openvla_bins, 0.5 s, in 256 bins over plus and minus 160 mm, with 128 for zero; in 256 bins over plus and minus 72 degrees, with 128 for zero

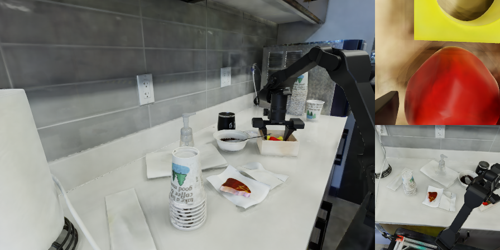R 358 63 806, 4 95 30, 98 3 -21, 64. Camera 367, -4 -95 -31

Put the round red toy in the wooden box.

128 70 105 139 130 125 192
